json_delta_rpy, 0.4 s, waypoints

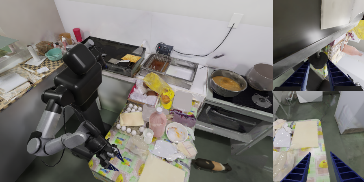R 486 -376 251, 79 -7 -61, -9 -100 0, 51. L -106 436 196, 71 -11 -69, 70 -1 72, 42. Camera 661 -565 1108, -26 64 -72, 93 38 0

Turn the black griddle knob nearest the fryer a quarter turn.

{"right": {"position": {"x": 0.0, "y": 0.7, "z": -0.2}, "rotation": {"roll": 0.1, "pitch": 0.0, "yaw": -0.1}, "grip": 0.49}, "left": {"position": {"x": -0.4, "y": 0.9, "z": 0.1}, "rotation": {"roll": -0.2, "pitch": -1.3, "yaw": 0.5}, "grip": 0.00}}
